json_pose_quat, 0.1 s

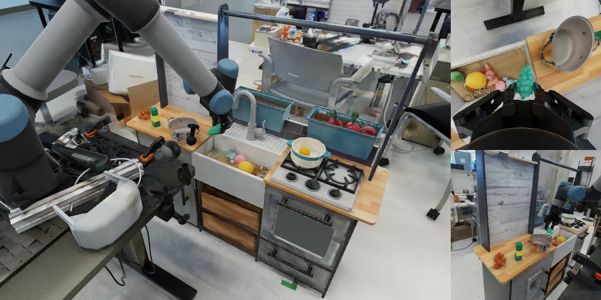R 650 -167 76, 8 20 -98, 28 93 22, 40. Camera -203 -747 758, 66 43 -62, 54 -84 0
{"arm": {"position": [0.650, -0.167, 0.076], "rotation": [0.024, 0.146, 0.983, 0.108], "gripper": 0.040}}

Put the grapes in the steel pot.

{"arm": {"position": [0.638, -0.136, 0.133], "rotation": [0.034, 0.157, 0.987, 0.015], "gripper": 0.000}}
